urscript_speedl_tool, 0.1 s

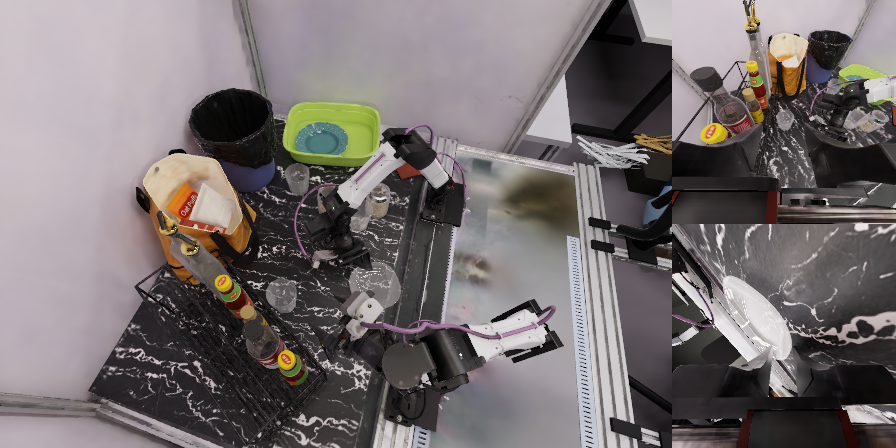R 87 945 418, 31 77 -56, -36 64 68, 32. L -20 628 183, -75 9 65, 65 -1 76, 69. Camera 972, 0 86 52, 100 0 0

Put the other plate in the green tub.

speedl(in_tool([0.000, 0.000, 0.000, 0.00, 0.00, 0.00]), a=5) # right
rq_move(172) # right
speedl(in_tool([0.000, 0.000, 0.000, 0.00, 0.00, 0.00]), a=5) # left
rq_move(49) # left
